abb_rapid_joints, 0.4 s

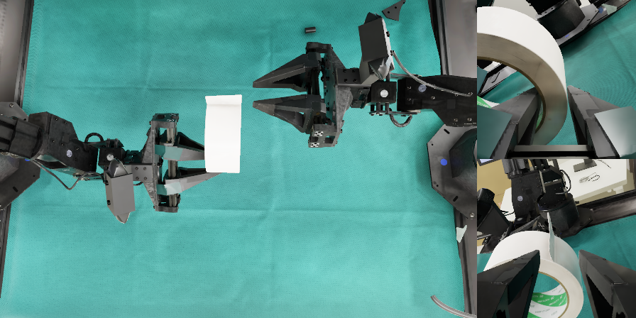R joints -16 -7 53 -18 -46 29, 53 -30 250, 0 100 -1, 96 -1 -28, 30. L joints -9 10 57 -9 -67 37, -34 33 164, -1 -100 -1, -83 1 -56, 17. Camera -156 11 814, 20 -2 -98, 2 -100 2
T_ROB_R: MoveAbsJ [-15.8,-7.2,52.8,-18.4,-46.3,29.0], vmax, fine, tool0;
T_ROB_R: g_MoveTo 30.3;
T_ROB_L: MoveAbsJ [-8.7,10.3,57.1,-9.3,-67.4,37.0], vmax, fine, tool0;
T_ROB_L: g_MoveTo 17.5;

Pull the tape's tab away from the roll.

T_ROB_R: MoveAbsJ [-14.3,-3.2,47.4,-17.8,-44.5,29.1], vmax, fine, tool0;
T_ROB_R: g_MoveTo 29.6;
T_ROB_L: MoveAbsJ [-8.7,10.3,57.0,-9.3,-67.4,37.0], vmax, fine, tool0;
T_ROB_L: g_MoveTo 0.0;
